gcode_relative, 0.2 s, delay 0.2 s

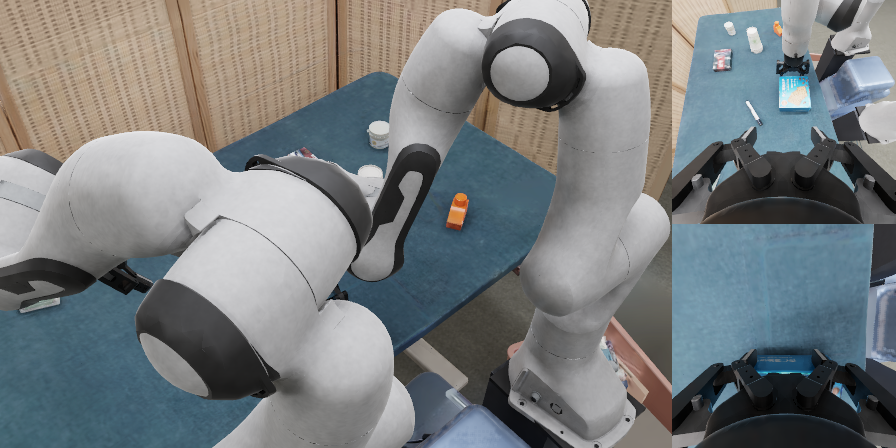R 354 -14 29, 0 -1 -100, -100 9 0, 85. L 422 284 283, -5 -53 -85, -99 10 0, 85. Camera -332 454 1088, 57 -41 -71, -59 -80 -1

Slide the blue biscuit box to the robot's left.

T1 G91 G1 X5.3 Y20.5 Z0.6 A0.2 B-0.3 C2.7 S84.9
